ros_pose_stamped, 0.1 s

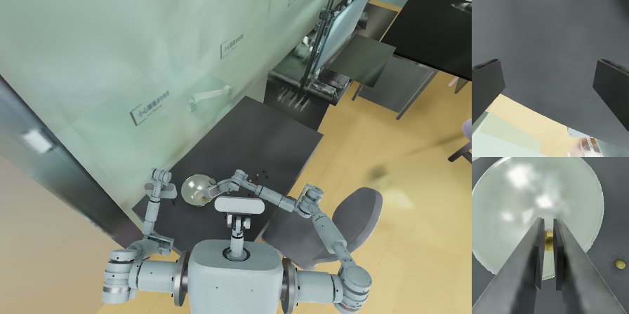R 529 175 135, 33 47 -81, 64 -75 -18, 8. L 443 415 110, -4 0 -100, 1 -100 0, 88. Camera -125 16 1444, 56 1 -83, 6 -100 3
right_pose: {position: {x: 0.5294, y: 0.1749, z: 0.1348}, orientation: {x: -0.903, y: -0.303, z: -0.245, w: 0.180}}
right_gripper: {position: 0.0075}
left_pose: {position: {x: 0.4427, y: 0.4148, z: 0.1103}, orientation: {x: 1.000, y: 0.006, z: -0.019, w: 0.001}}
left_gripper: {position: 0.0880}

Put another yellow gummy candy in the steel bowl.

right_pose: {position: {x: 0.5133, y: 0.2136, z: 0.0934}, orientation: {x: -0.897, y: -0.316, z: -0.240, w: 0.194}}
right_gripper: {position: 0.0000}
left_pose: {position: {x: 0.4427, y: 0.4147, z: 0.1102}, orientation: {x: 1.000, y: 0.006, z: -0.019, w: 0.001}}
left_gripper: {position: 0.0869}
